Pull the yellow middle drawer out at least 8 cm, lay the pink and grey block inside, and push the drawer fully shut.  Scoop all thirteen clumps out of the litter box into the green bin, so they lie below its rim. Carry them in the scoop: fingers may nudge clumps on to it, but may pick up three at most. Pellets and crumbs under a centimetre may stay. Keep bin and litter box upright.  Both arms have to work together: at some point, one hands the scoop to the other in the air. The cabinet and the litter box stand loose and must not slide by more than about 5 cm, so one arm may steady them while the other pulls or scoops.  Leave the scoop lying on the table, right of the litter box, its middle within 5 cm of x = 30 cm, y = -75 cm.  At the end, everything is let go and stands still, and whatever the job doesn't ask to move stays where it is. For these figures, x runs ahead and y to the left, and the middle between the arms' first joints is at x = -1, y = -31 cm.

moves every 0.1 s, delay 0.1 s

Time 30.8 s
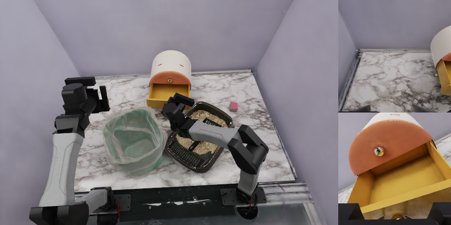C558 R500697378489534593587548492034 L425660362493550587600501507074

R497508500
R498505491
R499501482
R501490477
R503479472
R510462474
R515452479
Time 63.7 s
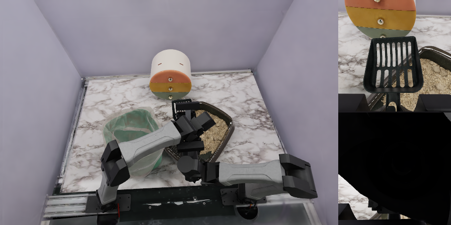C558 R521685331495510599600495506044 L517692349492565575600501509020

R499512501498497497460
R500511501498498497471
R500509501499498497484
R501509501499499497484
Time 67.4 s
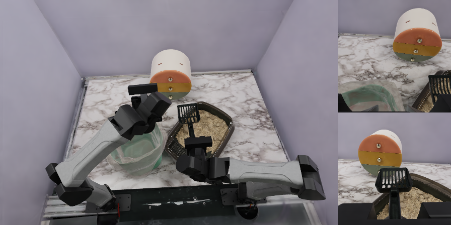C558 R527682327495525597600496506017 L478657345490559580599500512047

R512504490490499497490 L470498505502499501500
R513505488488499496490 L469499505501499501500
R515503487487499496490 L462502506501498502500
R513503489489499497490 L470502505
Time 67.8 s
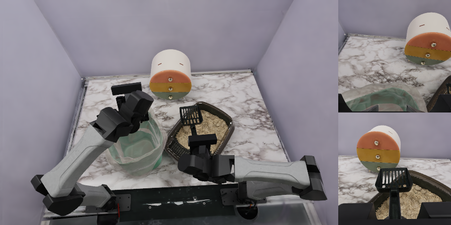C558 R530679325495532595600498506017 L465655345486558580599500517047

R517503488487499497490 L471501505501500502500
R520503487485499497490 L470501506501500502500
R521499486483499497490 L464502507500499503500
R518500488486500498490 L472502506
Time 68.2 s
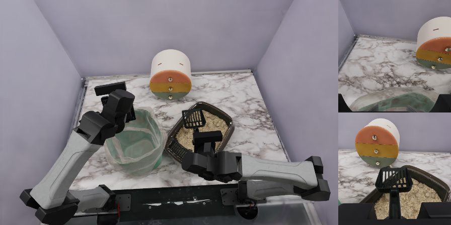C558 R533677322494540591600499507017 L452654345483557580598499521047

R520502488485500497490 L473501506500500502500
R522504487483500496490 L470502506500500502500
R524502487482500496490 L462503507500499502500
R519502488485500497490 L471502506
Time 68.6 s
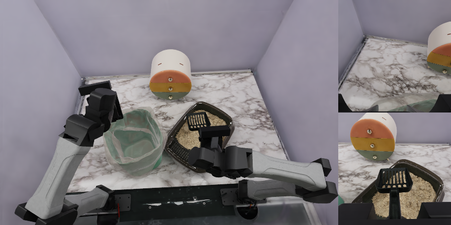C558 R538673320494550586600501506017 L440653345479556580597499526047

R519502488484499497490 L473501506501502503500
R520503488483499496490 L471502507500502503500
R522501488482499497490 L463502508500500503500
R517502488485498497490 L471502508
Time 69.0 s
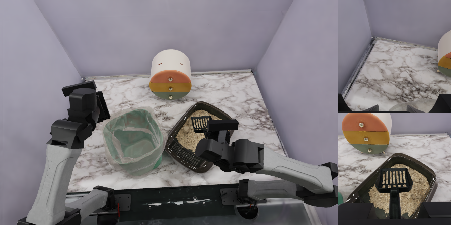C558 R544671319495560580600503504017 L428652344475556579595499530047

R517502487484497496490 L473501508500502502500
R518503488483497496490 L470502508500502502500
R520502489482497496490 L463502508500501502500
R516503489484496496490 L471502508500501503500
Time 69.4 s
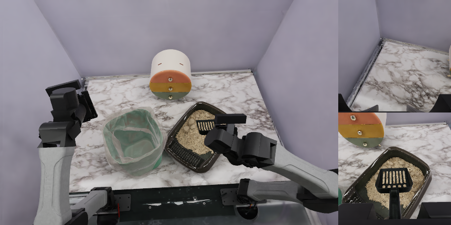C558 R549668318496569573600504502017 L416651344471555578594499535047

R509506488488495496490 L478502509500503503500
R504507489491495496490 L481502510500503502500
R502508492493496496490 L479502510
R501506494495497497490 L480502510
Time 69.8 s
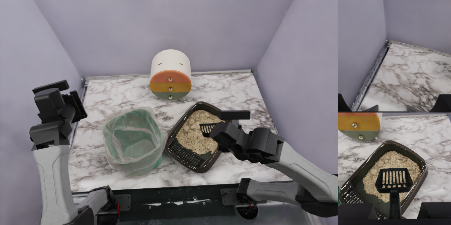C558 R552668317496574567600503502017 L408651343469555578593500537047

R501506495495497497490 L485501510500502502500
R501505496496497498490 L488499510501502502500
R501505497496498498490 L488497510502502502500
R500504498498499498490 L487497510
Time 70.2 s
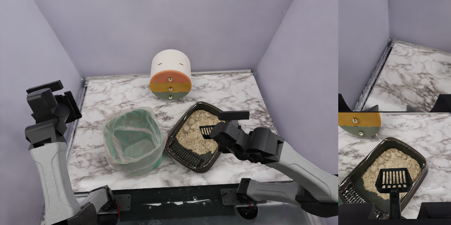C558 R552668316496576565600502505017 L403652344469555577593500537047

R500503499 L487498510501501502500
L487498509
L489498509
L492498508
